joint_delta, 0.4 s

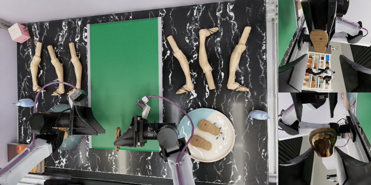R joints 21 118 43 71 -70 99, 278 -11 144, -2 100 -2, -21 -2 -98, 39. L joints -12 116 48 61 78 -93, 315 66 152, 1 -100 -3, 17 -3 98, 65. Camera 453 -198 705, -1 20 -98, -1 -98 -20

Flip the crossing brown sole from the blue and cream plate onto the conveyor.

R505507529534519517461 L500495500498500501499
